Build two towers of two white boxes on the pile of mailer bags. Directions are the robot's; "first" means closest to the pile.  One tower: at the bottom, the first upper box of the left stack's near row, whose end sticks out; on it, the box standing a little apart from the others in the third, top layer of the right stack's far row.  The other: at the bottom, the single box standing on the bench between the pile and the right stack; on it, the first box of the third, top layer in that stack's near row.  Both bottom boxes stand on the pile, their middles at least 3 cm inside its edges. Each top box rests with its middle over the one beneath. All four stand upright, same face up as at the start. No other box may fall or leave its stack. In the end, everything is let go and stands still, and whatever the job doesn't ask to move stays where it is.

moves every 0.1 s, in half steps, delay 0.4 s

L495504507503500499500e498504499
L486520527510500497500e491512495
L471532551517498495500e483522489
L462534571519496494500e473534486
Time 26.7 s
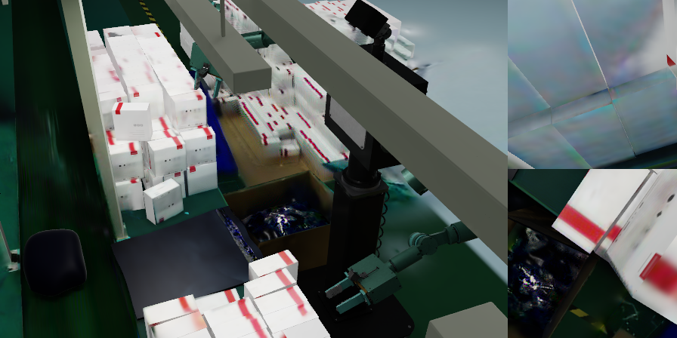C535 R457740734482598490417490554080e461720781 L554793522413537466478533592080e685757573

L457532582520494492500e466540483
L457520584519490494500e457544482
L460502581517486500500e455544484
L466486575513486505500e455542484
L474470565509484510500e455538484
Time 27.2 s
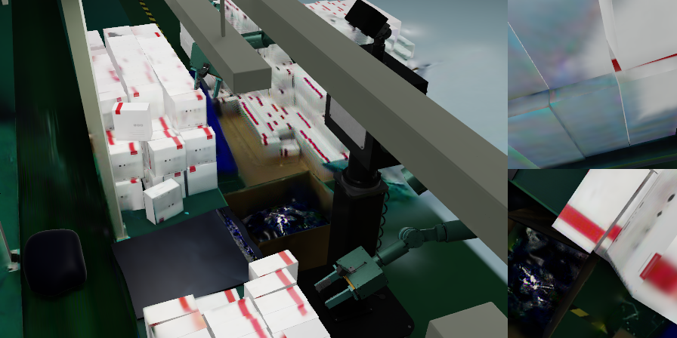C535 R457740734481598490417490554080e461720781 L546799536416545470476519595080e679763571

L483460553506482513500e456534486
L490458539505484515500e464526489
L494464528503488514500e474518490
L499478515502494507500e485510495
L502492507e497502497
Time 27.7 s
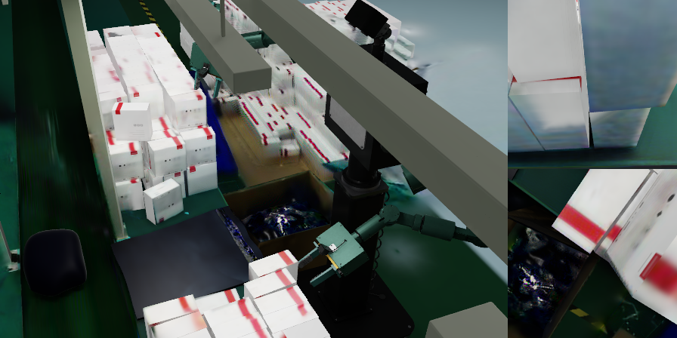C535 R457740734481598490417490554080e461720781 L538795555419545463460504592080e668773568

L504502501
hold
hold
hold
hold
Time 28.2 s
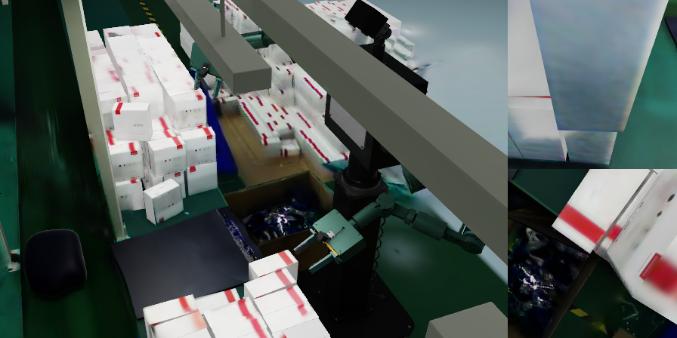C535 R457740734481598490417490554080e461721781 L537790559418541459455499589080e662777566

hold
R499502496e501500498
R497510486500508500500e499502496
R495522473498516499500e499506491
R493532461498520499500e499510485
R490542452498524499500e499512480
R489550443497528501500e499512478
R490558439497530503500e500512477
R489566436497530508500e501512475
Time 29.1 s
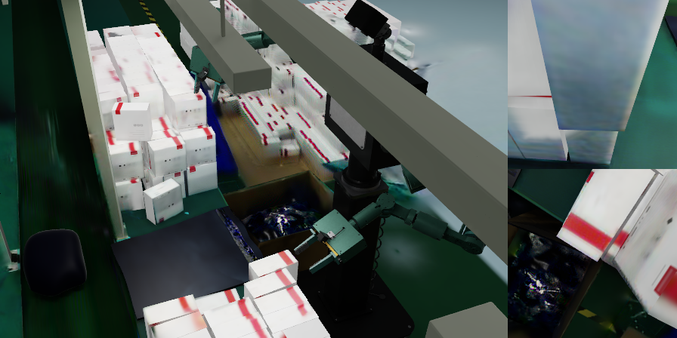C535 R456745729481598492423490563080e461722779 L537790559418541459455500589080e663777566

R490572435497530509500e499512472
R491576437496530511500e499512472
R494578440493526514500e499510472
R496576441491522518500e501510473
R498574446491518518500e500508470
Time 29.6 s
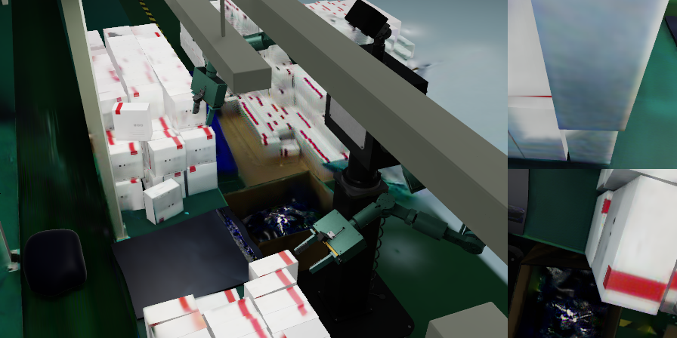C535 R453762712474596495445490583080e461725773 L537790559418541459455500589080e663777566

R503570450489514517500e501506475
R506564455488510517500e500504477
R509556458486504514500e501502479
R511550464487502512500e500502481
R511542470490500511500e500500481
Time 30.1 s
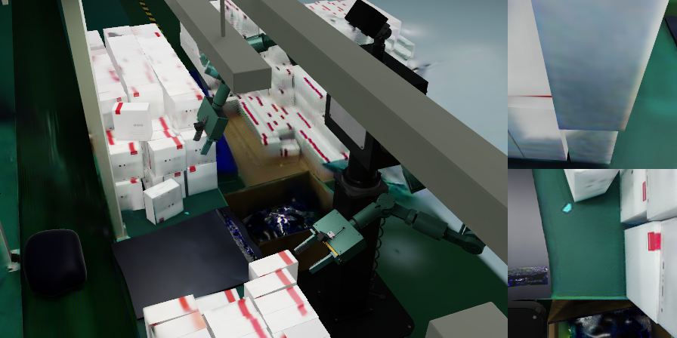C535 R452783697458591494466490594080e461727765 L537790559418541459455500589080e663777566

R511532476491498507500e499500485
R508522484492498504500e501500492
R505512491e499500496
R501504496e499500496
hold
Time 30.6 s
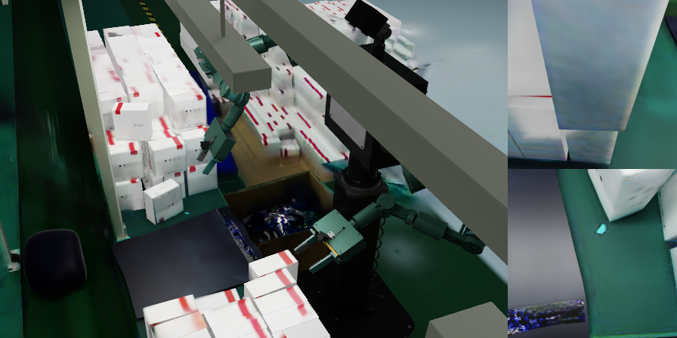C535 R454795687448584485469498595080e461728760 L537790559418541459455500589080e663777566

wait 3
R499510502499502502500e501504496
R495536509502508505500e504512484
R488566517505516508500e508522471
R484588522506520513500e512532460
R478600526505518521500e518538451
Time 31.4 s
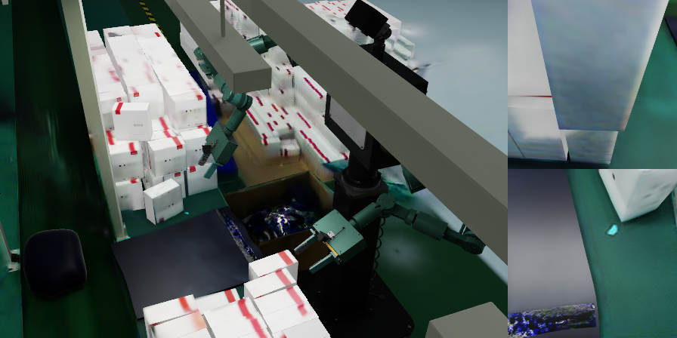C535 R455797686447583484469499595080e462729758 L537790559418541459455500589080e663777566

R473600527505512527500e522542446
R469588521500506534500e526542441
R466570505495498538500e530542441
R468552488491490537500e530540445
R473534475486484533500e530534451
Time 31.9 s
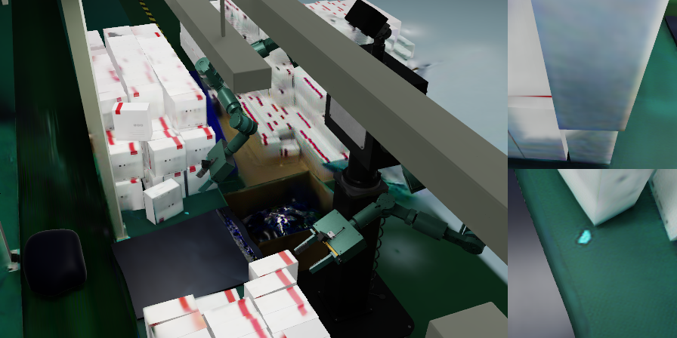C535 R448820693432573497486492599080e465736748 L537790559418541459455500589080e663777566

R481518463485480529500e526526458
R490508464488482521500e522520468
R496504475493488512500e513512481
R499502491e505504493
hold
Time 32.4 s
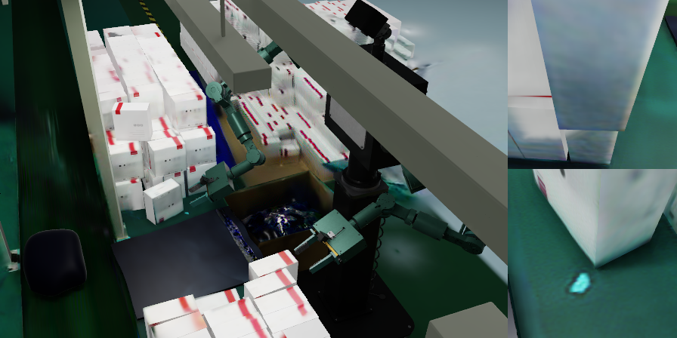C535 R439832689413546483480498598080e472745736 L537790559418541459455500589080e663777566

hold
hold
hold
R491504501
R482508504
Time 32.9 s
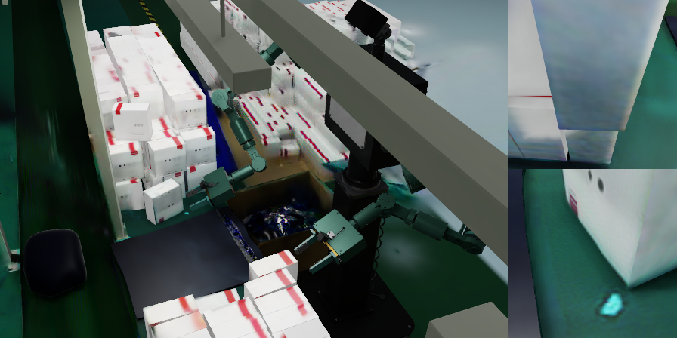C535 R439833686411540477475499597080e474748732 L537790559418541459455500589080e663777566

R478508503
R478508501
R482504496 Le491508484
R487502489 Le490508481
R492500480
R496500477
R496500475
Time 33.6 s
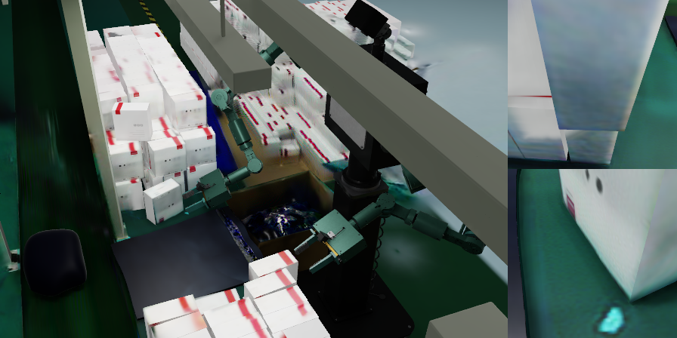C535 R435835686412541477474499597080e474748732 L537790559418541459455500589080e662777565

R498500476
R499500474 L491504497
R497500473 L483508494e476516485
R496498475 L481508493e475516482
R494498476 L480508491
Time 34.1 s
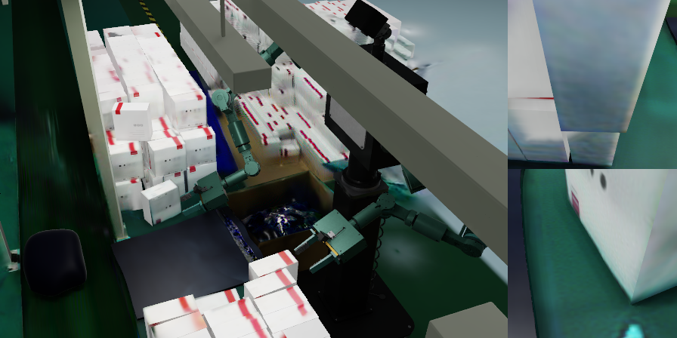C535 R433836681411541478475499597080e475748730 L537790559418540459455500589080e661778563

R494500476 L480508491
R494500476 L482508491
R496500477 L482510491
R497500480 L482510491
R505498491 L480508491
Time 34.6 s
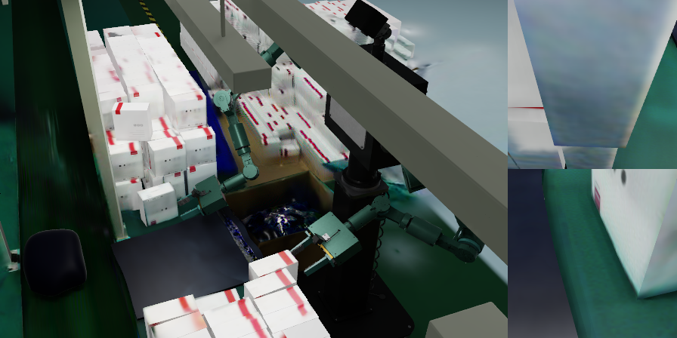C535 R431836675411541478475499597080e477748726 L532791557418540459455499589080e656781561

R515496501 L480508491
R511496510 L482508491
R505494517500498500500 L483510489
R502496518500494500500 L489506494500500500463
R494496523500494500500 L496500499500500500463
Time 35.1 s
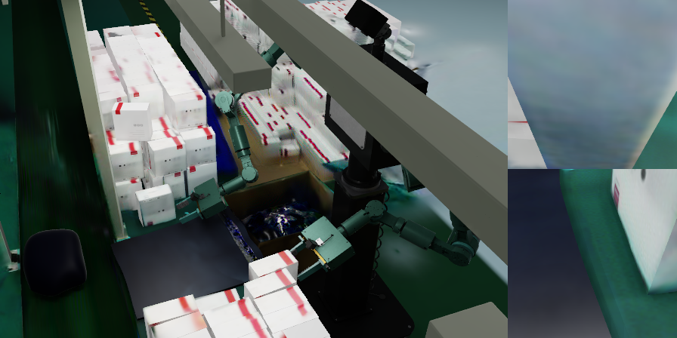C535 R432835671412541477475500597080e478748724 L527794554418540459455499589080e652783560

R492496523500494500500 L500500500500500500473
R492494523500494500500 L500500500500500500484
R491494524500494500500 L500500500500500500484
R492496523500494500500 L500500500500500500484
R495498513
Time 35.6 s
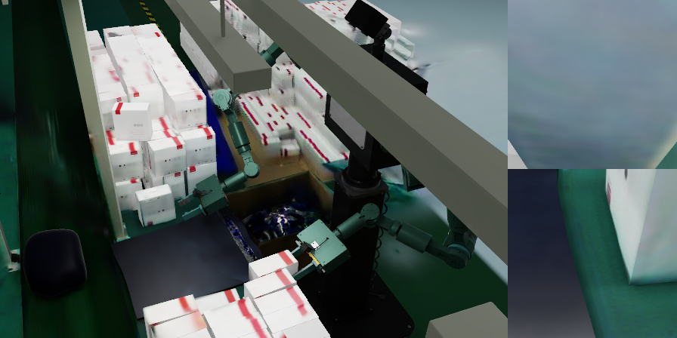C535 R433834675413541473470500595080e475746728 L525795553418540459455499589061e649784559

R496498511500496500500 L499492502e494502494
R495496515500494500500 L499486502e492504497
R495496515 L499488502
R495498513500496500500 L499488504
R495498513 L499486504
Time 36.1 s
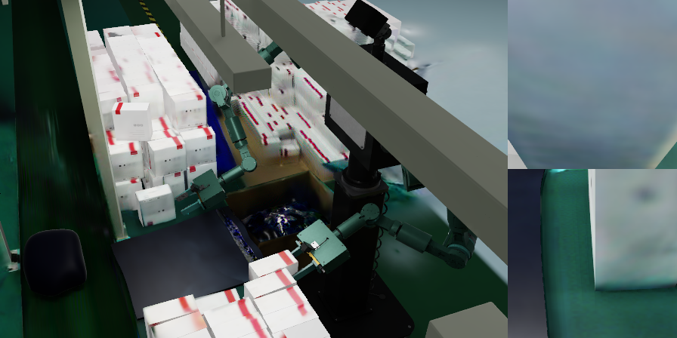C535 R431833680415541468465500594080e471744733 L525795553418540459455500589061e649784559

R495496513502498501500 L499488504
R497498509500496500500 L499490504
R498500506 L499494504
R498498506 L499494504
R498496506 L499490504
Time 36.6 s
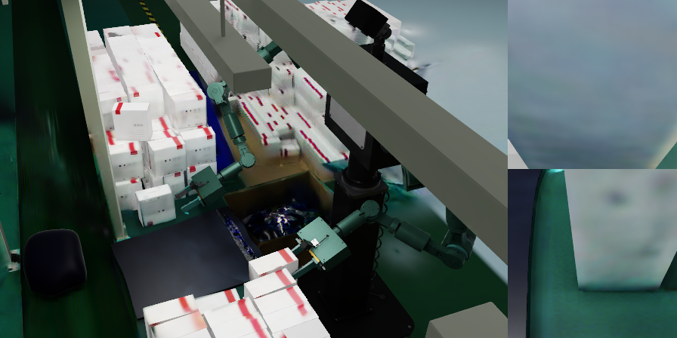C535 R430832684416541466462500593080e469742736 L525793554419542459455500589061e648785559

R500496506500498500500 L499490504e491504495
R500496506 L499492502e490504492
R498498506 L499492502
R499498504500498500500 L499494502
R499498504 L499494502
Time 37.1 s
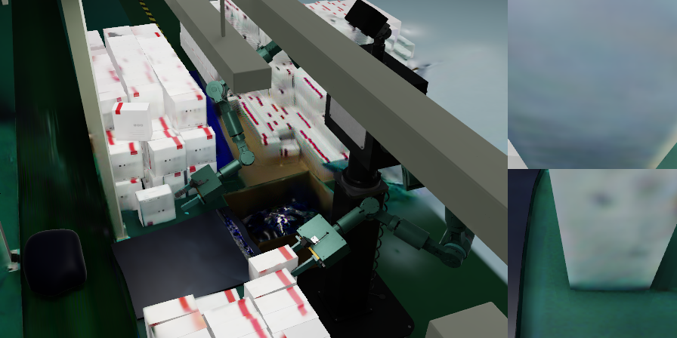C535 R430832685416542464460500592080e468741738 L525791555419542459455500589061e647785561

R501488504 L498488506
R505480504 L497480509
R501488503 L498486506
L499496502e494502494
Le495502492
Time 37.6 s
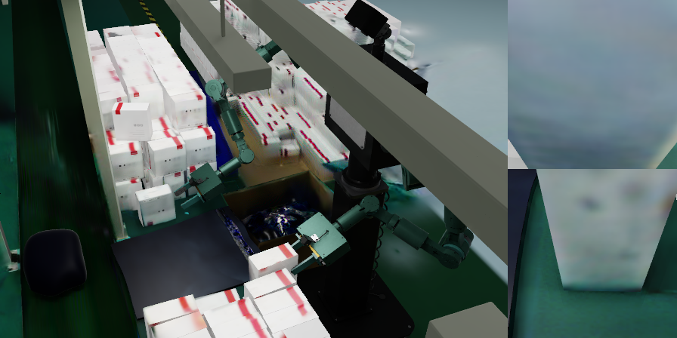C535 R430831686417542463459500591080e467740739 L525789556419542459455500589061e645785560

hold
hold
hold
L495502509e496502501
L480516537506504500490e480506503
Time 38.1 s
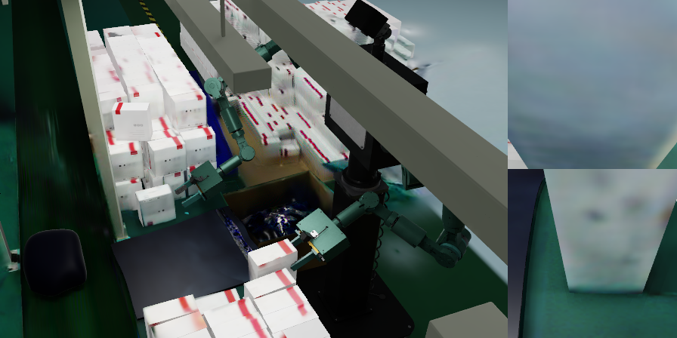C535 R430829686417542462459501591080e467738740 L524788557419542459455500589061e643786562

L464530576511512500490e462510505
L452542610513516498490e444514507
L443550633514518497490e426514511
L441554645512520496490e414512516
L444556650510520497490e403508516
L446558644506518496490e394502517
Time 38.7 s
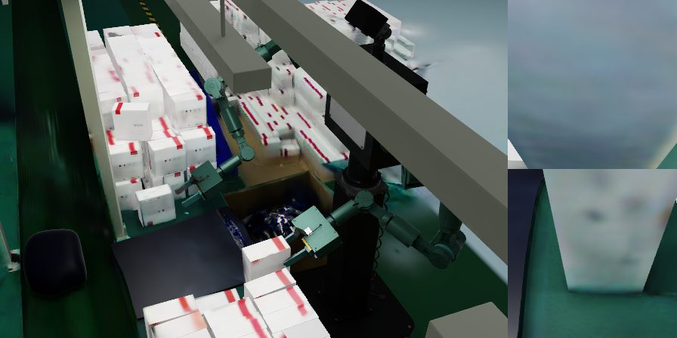C535 R430829686417542462459501591080e467738740 L517794572416545468462494592061e635787563

L444556624502516494490e389494519
L445552599497510497490e391486520
L443548571492504499490e393478521
L436538541489500502490e399472521
L432522512487496506490e408468518
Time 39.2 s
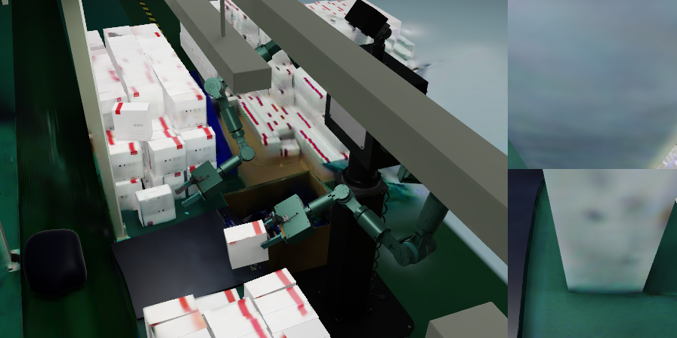C535 R430829686417542462459501591080e467738740 L503811610415551487477487597061e610788567

L431510490487492508490e419466518
L433498478488488509490e430466517
L442490473490488509490e444470514
L455486477492492510490e461478509
L472490483494496506490e479486505
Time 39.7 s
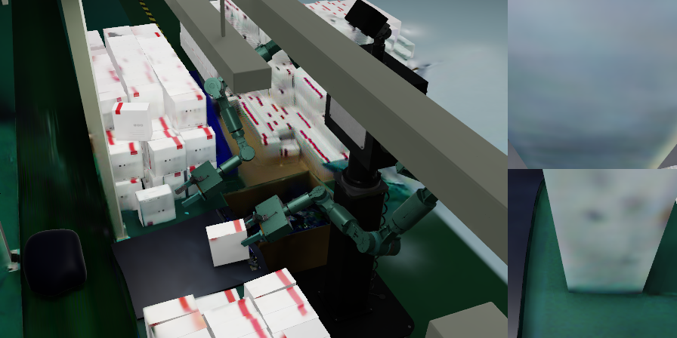C535 R430829686417542462459501591080e467738740 L486821619414548480476496597061e585782572

L489494494e491494501
hold
hold
hold
hold
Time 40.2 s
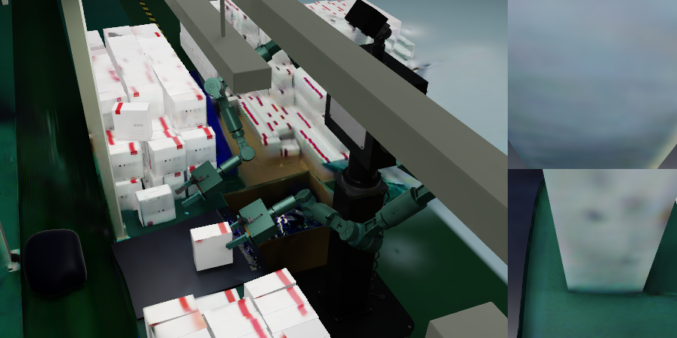C535 R430829686417542462459501591080e467738740 L476819615413541472469500595061e575777575

L501508498
L500518500
L500522500
L500520500
R493502502500504500500 L500516500
R483506505500510500500 L500514500e491494501
R480508501500510500500 L500512500e487494500
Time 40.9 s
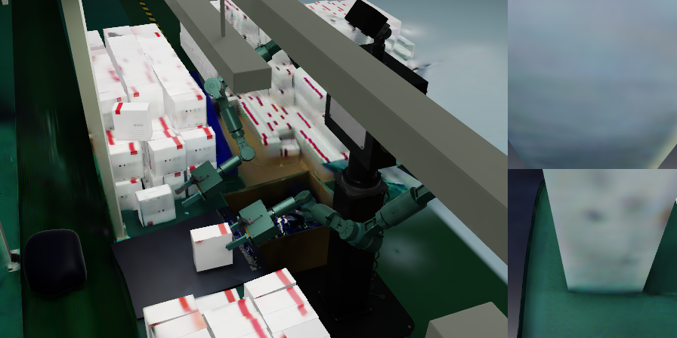C535 R430829686417542462459501591080e467738739 L476822615413541472470500595061e574776576

R482508498500506500500 L498510499
R482508496 L500510500
R481510493 L500510500
R481510493 L500508500503500499521
R484510492 L500504500503500499521
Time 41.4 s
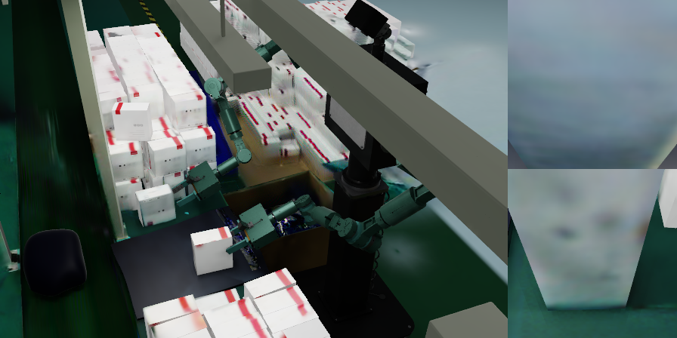C535 R425830688414541468465500594080e467739739 L476825615413541472470500595061e574776577

R482510491 L501502498500500500514
R482510491
R481508493 Le488492498
R481508493 Le486492497
R491506495500500500462 L508496503
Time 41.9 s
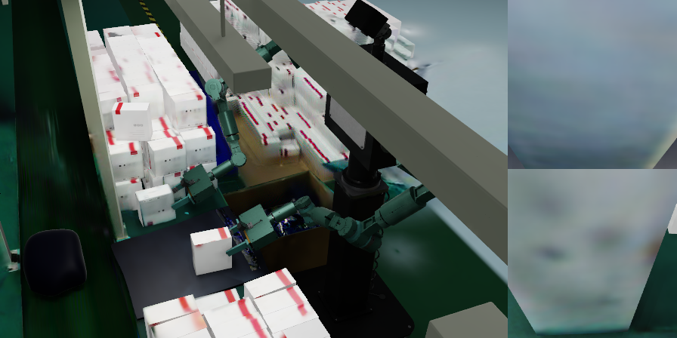C535 R420832686414541469465499594080e468740738 L476826616413540473470499595081e574775577

R501502498500500500462 L519494505
R501500498500500500471 L521492506
R501500498500500500483 L521494506
R500500500500500500483 L523494506
R500502500500500500483 L521494506
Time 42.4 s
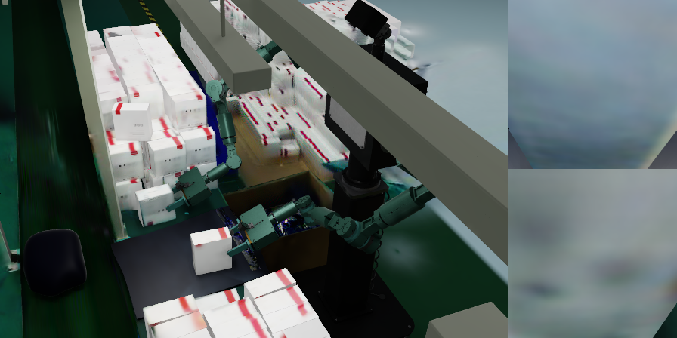C535 R417834683414541468465500594059e468741737 L478825616413541473470499595081e573775577

L511498504e488494498
R500492500 L511498504e486492497
R503484499 L516494504
R501484498 L514496503
R499482496 L516496504
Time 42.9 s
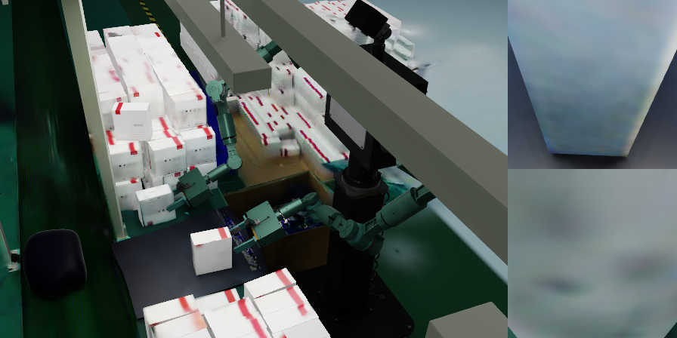C535 R417834683414541468464499593059e468740737 L482823618413540473470499595081e575776576

R500476494 L519492505
R501474492 L519488505
R502476490 L517486506
R501476492 L515486505
R501474492 L514486503
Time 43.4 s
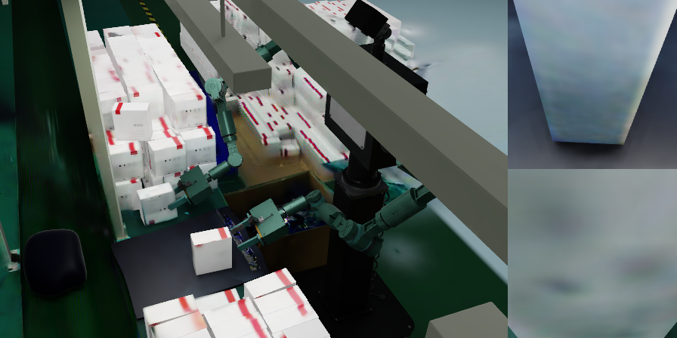C535 R419831683415542468465500594059e467738737 L486821619413541473470499595081e574776575

R500484494 L509494503
R499496497 L504502501e487492500
L504502501e487492500
L503502499
L503504499
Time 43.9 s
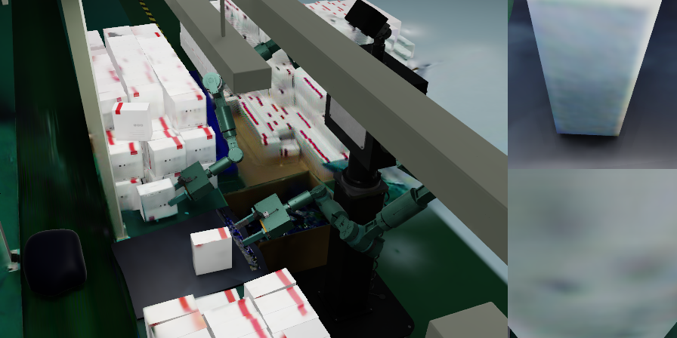C535 R419825681415542468465500594059e466734737 L489817620413541473470499595081e575777574

L502504501
hold
hold
hold
hold
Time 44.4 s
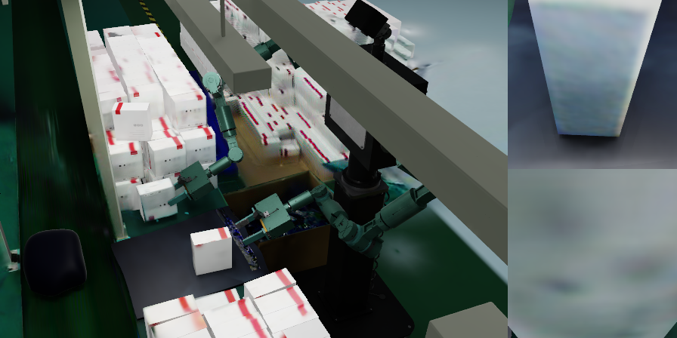C535 R419825682415542468465500594059e466734737 L489817620413540473470499595081e574776574

L505508498501502498500e505506491
L517526489504508495500e522520463
L530542477508518495500e545536427
L545544463510526497500e570544394
L558530445511528500500e593540372
L568500431509530505500e613528358
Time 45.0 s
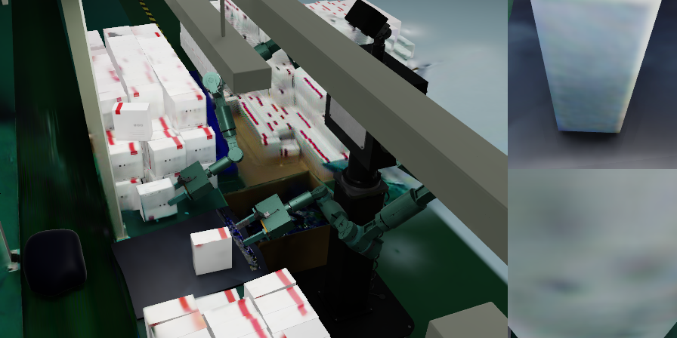C535 R419825682415542468465500594059e466734737 L491819619413543476473498596081e578778568

L574466420502530511500e624508356
L575440421496530516500e624486362
L573420428493530521500e616468374
L567416439491526520500e598458395
L554426458490520516500e572460424
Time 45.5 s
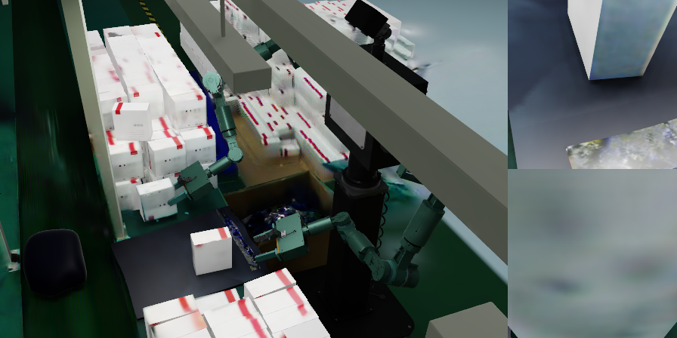C535 R419825682415542468465500594059e466734737 L506821605408540504500490600081e600784538

L532454477492512510500e539474457
L513486492497504503500e514490484
hold
hold
hold
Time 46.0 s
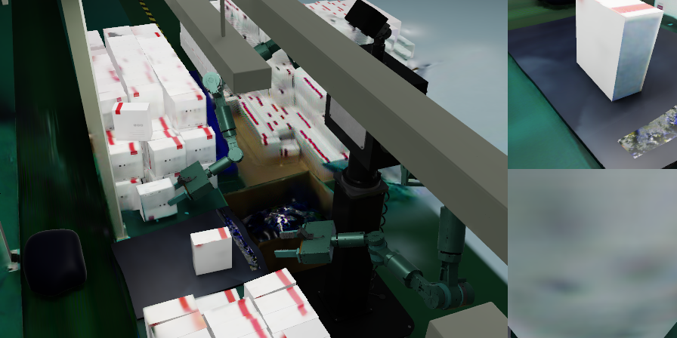C535 R419825682415542468465500594059e466734736 L521801591406526521522499598081e623778513

hold
R534502464500494500490e510508478
R614502384500478500490e532522429
R679498335500466500490e553528396
R653492370498472499490e548520415
R568496446498488499490e521506465
R508498495
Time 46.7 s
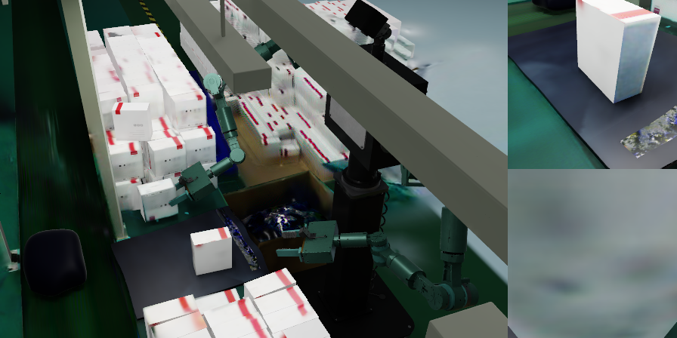C535 R428825671416541463459499591059e468735732 L522801591406526522523500597081e624777512

hold
hold
hold
hold
R501508498
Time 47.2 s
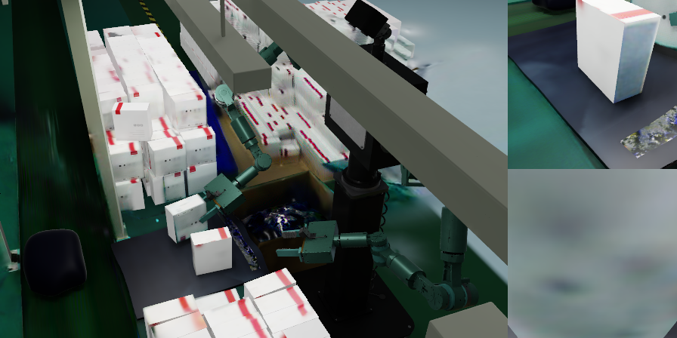C535 R449825654423541452447500585059e475739719 L522801591406526522523500597081e624777512

R500518500
R502520501
R500518500
R501514498
R502514501
R502512501
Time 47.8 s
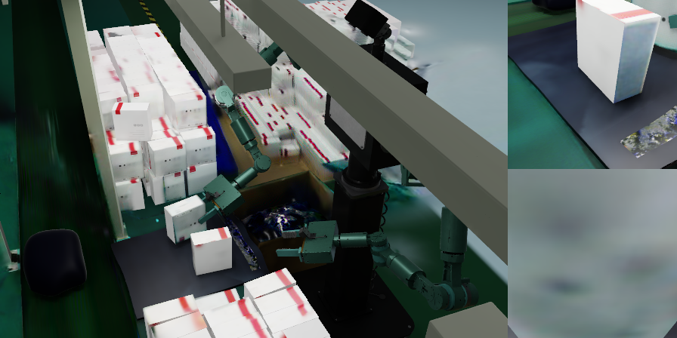C535 R448827655422541453448499585059e476741719 L522801591406526522523500597081e624777512

R500512500
R500510500
R502510501
R503506499501500498522
R503502499501500498522
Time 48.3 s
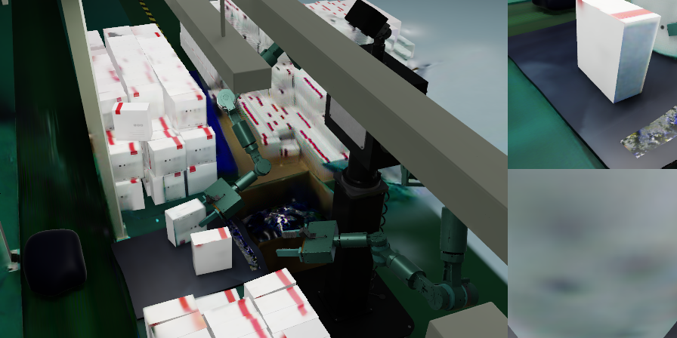C535 R448831655422541453448499585059e477743719 L522801591406526522523500597081e624777512

R500502500500500500515
hold
hold
hold
hold
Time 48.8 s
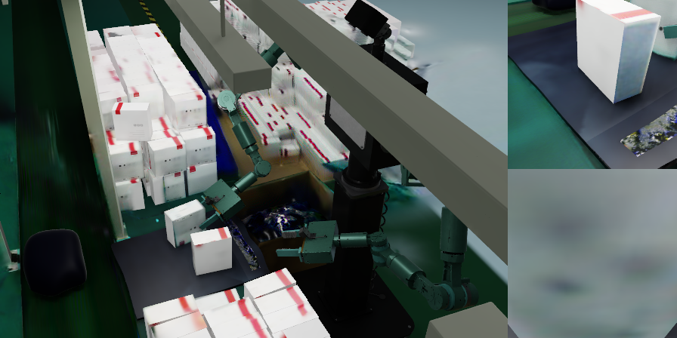C535 R448831655422541453448499585080e478744719 L522801591406526522523500597081e624777512

R509496505
R516492510
R517492511
R517492511
R517492512
R517492512
R511496506
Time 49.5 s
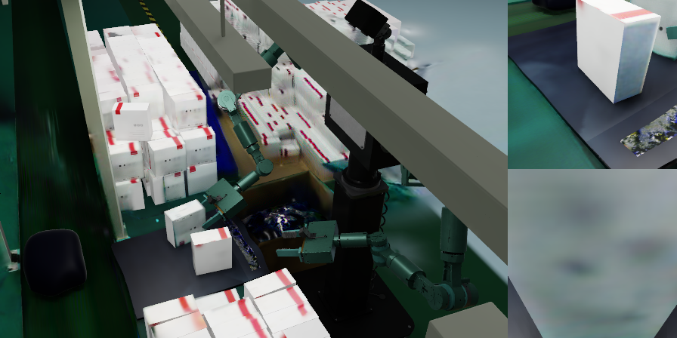C535 R451830656422541452448500585080e478744719 L522801591406526522523500597081e624777512

R509496505
R512494509
R510496508
R512492507
R516488510
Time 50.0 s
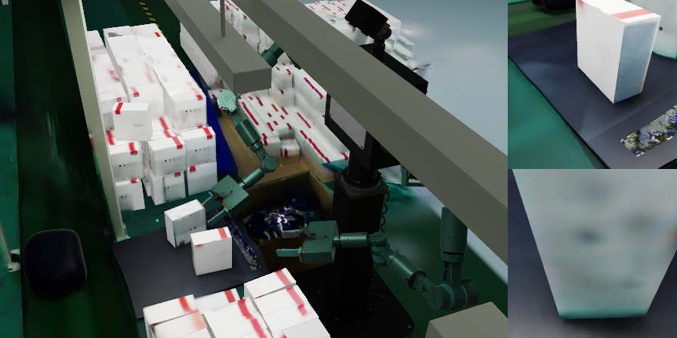C535 R456828658422541452447500585080e478744719 L522801591406526522523500597081e624777512

R514486509
R512484509
R512482509
R510482508
R505490504
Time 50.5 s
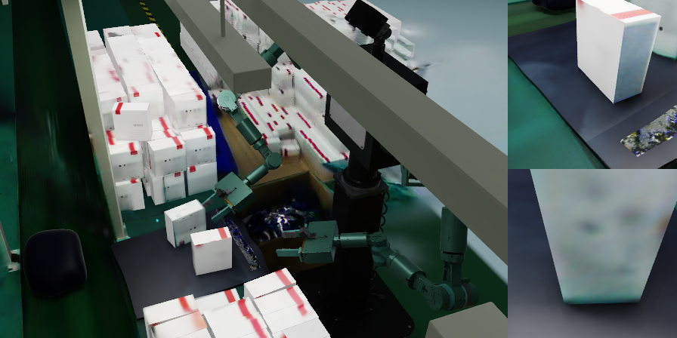C535 R459825660423541452447500585080e477743719 L522801591406526522523500597081e624777512

hold
hold
hold
R499494502501502498500e497496501
R499478504501510496500e493488502
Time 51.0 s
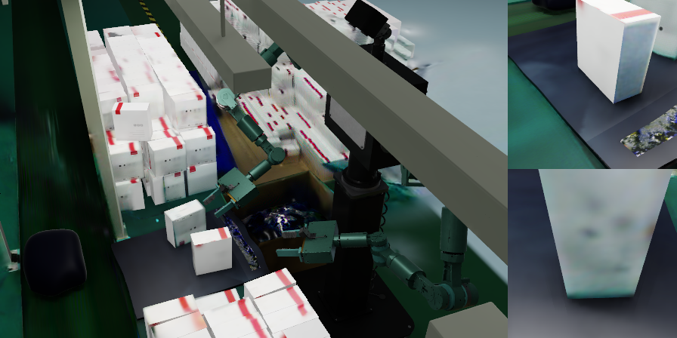C535 R461822661423541452447500585080e476741719 L522801591406526522523500597081e624777512

R497454508503520492500e489478502
R501432509505524487500e482466504
R508414507507524481500e476456506
R518398504507522479500e476450506
R525384501507516479500e479446505
R532376501506506479500e478444507
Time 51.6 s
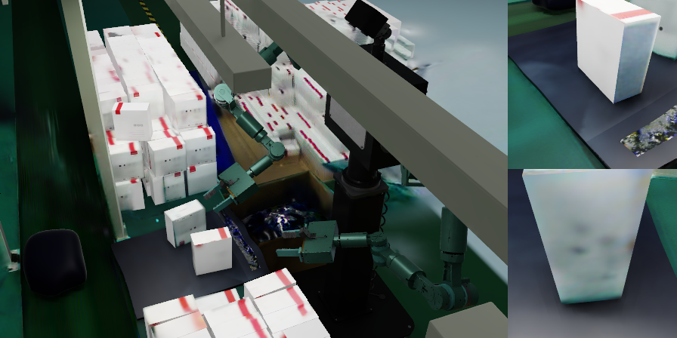C535 R462813663420547463458500591080e474737720 L522801591406526522523500597081e624777512

R533374501505498481500e480444510
R530380505505494485500e484448509
R523396506502490490500e487456508
R517422506500490494500e491466507
R509454505501494498500e495480502
